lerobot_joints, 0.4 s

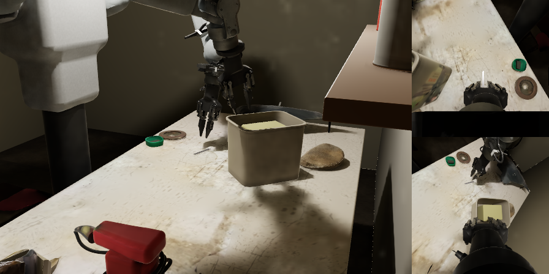R joints 44 68 -84 79 30 -4 -56, 554 63 218, 9 36 -93, 69 65 32, 42. L joints 121 51 -45 -104 -39 -2 32, 366 243 62, -10 -24 -97, -93 38 0, 28. Camera 872 -959 505, -36 87 -33, 92 38 0
{"right_j1.pos": 43.6, "right_j2.pos": 68.3, "right_j3.pos": -84.0, "right_j4.pos": 79.0, "right_j5.pos": 29.8, "right_j6.pos": -4.2, "right_j7.pos": -56.4, "right_grip.pos": 47, "left_j1.pos": 120.5, "left_j2.pos": 51.2, "left_j3.pos": -45.1, "left_j4.pos": -103.9, "left_j5.pos": -39.1, "left_j6.pos": -2.1, "left_j7.pos": 32.1, "left_grip.pos": 31}

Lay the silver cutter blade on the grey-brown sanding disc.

{"right_j1.pos": 43.6, "right_j2.pos": 68.3, "right_j3.pos": -84.0, "right_j4.pos": 79.0, "right_j5.pos": 29.8, "right_j6.pos": -4.2, "right_j7.pos": -56.4, "right_grip.pos": 47, "left_j1.pos": 122.7, "left_j2.pos": 52.1, "left_j3.pos": -45.9, "left_j4.pos": -102.5, "left_j5.pos": -39.5, "left_j6.pos": -1.9, "left_j7.pos": 31.1, "left_grip.pos": 31}
